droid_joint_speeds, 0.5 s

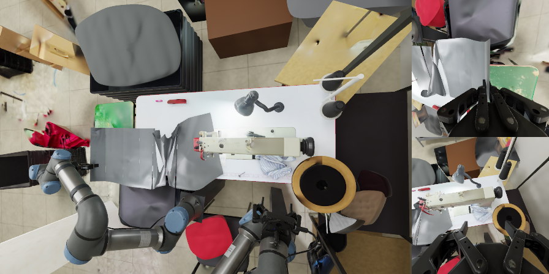R joints 60 -144 114 -85 -76 -27, 266 -191 415, 47 -1 -88, -2 -100 0, 87. L joints 157 -58 71 -86 -100 -120, 168 871 149, 5 -33 -94, -13 93 -34, 5. Camera 484 -134 1175, -3 29 -96, 14 -95 -29

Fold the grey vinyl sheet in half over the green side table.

[0.00, 0.00, 0.00, 0.00, 0.00, 0.00, 0.00, -0.02, -0.07, -0.03, -0.01, 0.05, -0.03, 1.00]
